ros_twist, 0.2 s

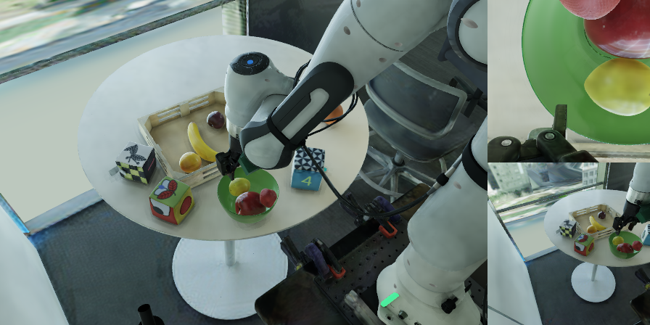R 436 140 118, 9 -3 -100, 6 100 -2, 70. Camera -72 493 879, 53 -37 -76, -57 -82 0

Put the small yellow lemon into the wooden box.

twist: {linear: {x: -0.023, y: 0.000, z: -0.004}, angular: {x: 0.01, y: -0.01, z: 0.02}}
gripper: {position: 0.071}
